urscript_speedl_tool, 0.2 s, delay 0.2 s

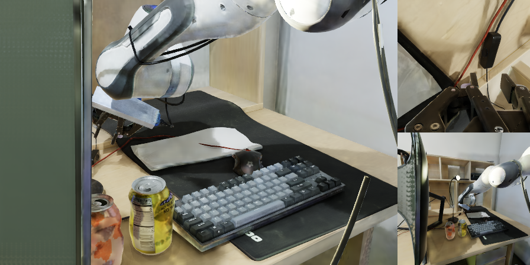R -214 425 1053, -40 86 30, -91 -41 -4, 37. Camera 484, 0 37 93, 100 0 0

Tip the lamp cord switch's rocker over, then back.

speedl(in_tool([0.000, 0.006, 0.006, 0.02, -0.01, 0.01]), a=5)
rq_move(147)
